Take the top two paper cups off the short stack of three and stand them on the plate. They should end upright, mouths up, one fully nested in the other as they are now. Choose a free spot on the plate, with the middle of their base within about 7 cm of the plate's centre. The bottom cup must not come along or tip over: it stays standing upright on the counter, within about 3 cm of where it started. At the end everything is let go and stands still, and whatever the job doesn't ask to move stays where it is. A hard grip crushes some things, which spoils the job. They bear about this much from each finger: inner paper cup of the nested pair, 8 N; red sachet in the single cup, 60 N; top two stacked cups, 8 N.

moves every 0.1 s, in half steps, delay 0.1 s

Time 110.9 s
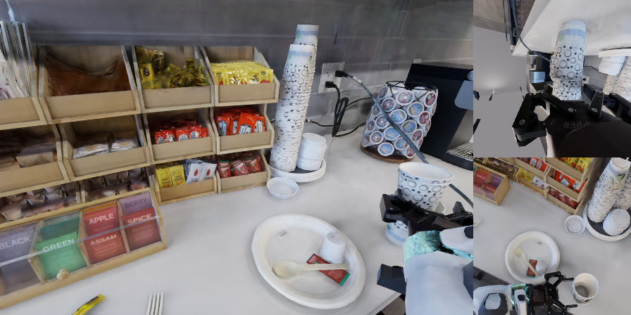C528 R596572342552507585415508552088e594503192

R503500538498494493500
R501500531498494496500
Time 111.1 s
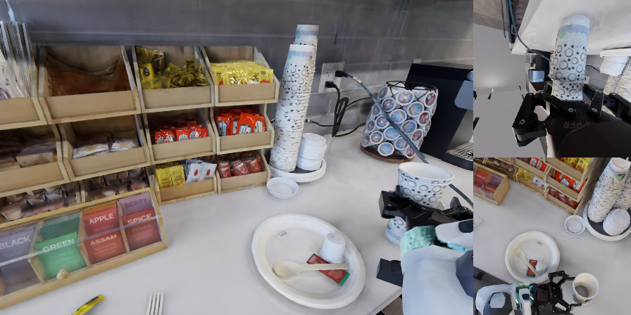C528 R598572345552505585415509552088e593506193

R501500528498494496500
R500500527497494497500
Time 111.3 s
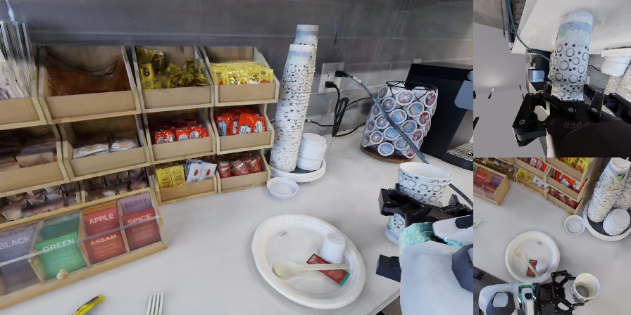C528 R599572347552505585415509552088e592507194

R501500528497494497500
R503500527497494497500
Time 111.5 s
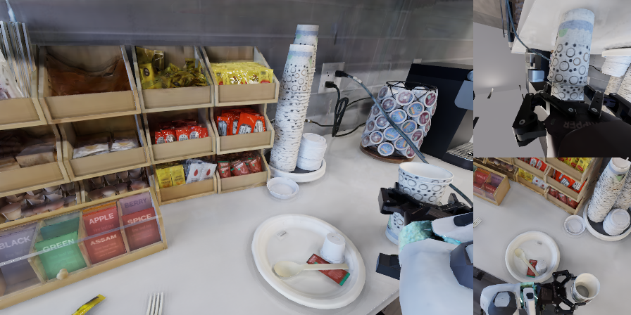C528 R599572348552505585415509552088e591508195

R503500527497494497500
R503498527497494497500
